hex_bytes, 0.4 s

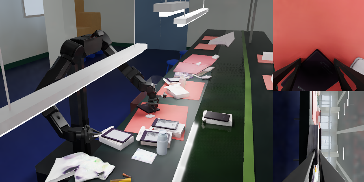R -220 791 1405, 100 2 7, 2 -100 0, 11. L 145 806 1824, 25 97 -5, -20 0 -98, 90. Camera 821, 0 34 94, 100 0 0

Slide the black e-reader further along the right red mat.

7FF7FD73C807802805C227F67FD7FE800800800199
